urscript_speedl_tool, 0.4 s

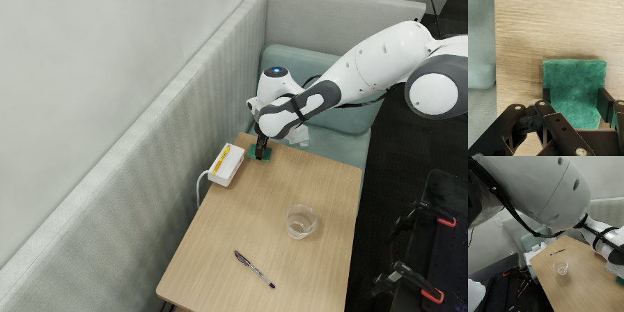R 137 816 710, 0 100 -1, -29 0 -96, 51. Camera 829, 4 76 64, 100 -5 0

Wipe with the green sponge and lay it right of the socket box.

speedl(in_tool([0.001, -0.001, 0.000, 0.00, 0.00, 0.00]), a=5)
rq_move(223)
